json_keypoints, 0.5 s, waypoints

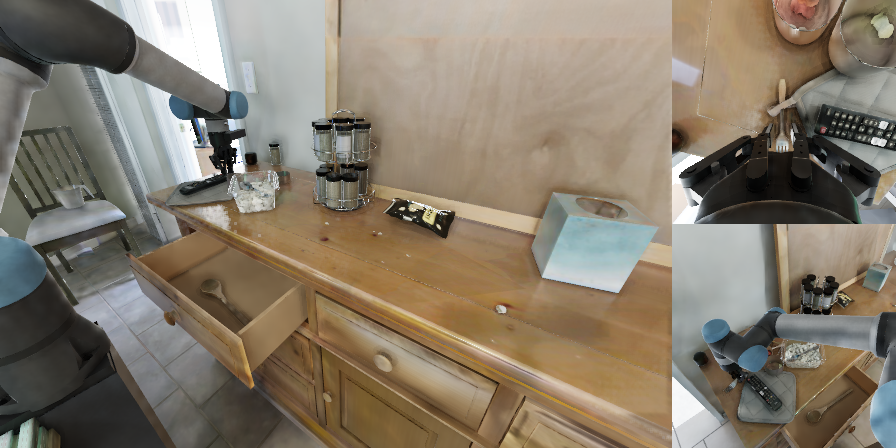R 557 454 22, 0 0 -100, -88 -47 0, 28. Camera 132 -546 337, 62 62 -48, 70 -72 -2
{"arm": {"points": [556.8, 454.4, 141.5, 578.3, 465.6, 21.6, 536.3, 443.1, 21.5]}}

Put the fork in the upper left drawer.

{"arm": {"points": [557.1, 453.7, 141.4, 566.4, 458.5, 21.5, 548.8, 449.0, 21.4]}}
